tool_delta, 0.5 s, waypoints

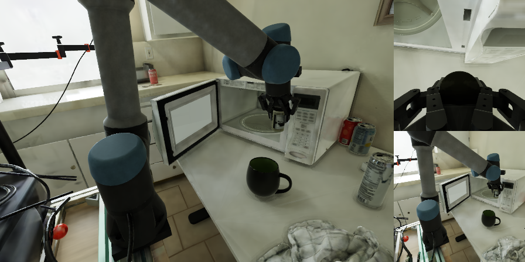R 277 259 629, 21 95 22, 72 0 -69, 41. Camera 469, -4 42 91, 100 9 0

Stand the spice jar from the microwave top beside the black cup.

R409572612496500511460
